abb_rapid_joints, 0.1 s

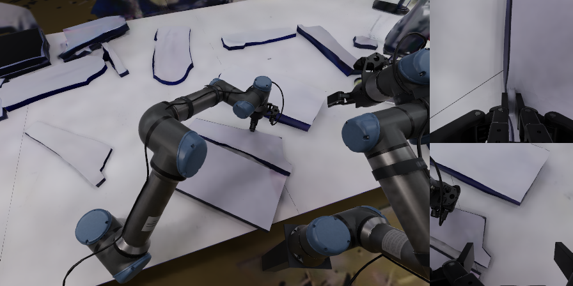R joints -72 -55 -112 -76 83 15, 378 -437 414, 47 2 -88, 2 -100 -2, 88. L joints -127 -138 -62 -69 90 67, 547 -193 45, 0 -1 -100, -97 26 0, 9. Camera -164 -29 985, 55 3 -84, 4 -100 -1
T_ROB_R: MoveAbsJ [-72.0,-54.6,-111.9,-76.1,82.9,14.6], vmax, fine, tool0;
T_ROB_R: g_MoveTo 87.6;
T_ROB_L: MoveAbsJ [-127.0,-138.4,-62.3,-69.0,89.9,67.3], vmax, fine, tool0;
T_ROB_L: g_MoveTo 9.4;

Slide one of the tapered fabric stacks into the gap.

T_ROB_L: MoveAbsJ [-127.3,-137.9,-63.3,-68.5,89.9,67.1], vmax, fine, tool0;
T_ROB_L: g_MoveTo 0.4;
